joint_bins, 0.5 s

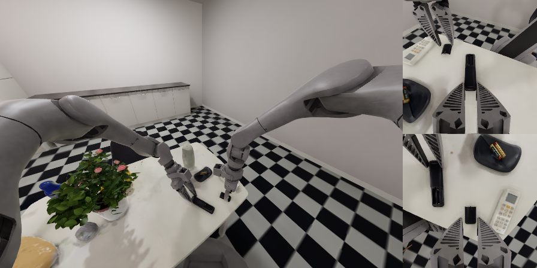R joints 59 -21 -142 -105 112 -42 -8, 405 -125 31, -1 0 -100, 88 -48 -1, 44. L joints -49 30 153 -82 -50 -23 -38, 398 76 20, -26 -47 -84, -88 48 0, 34. Base. Camera 48 24 678, 84 0 -54, 0 -100 0

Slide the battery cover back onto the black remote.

125 129 128 130 127 129 128 97 128 128 128 128 128 128 128 51 128 128 128
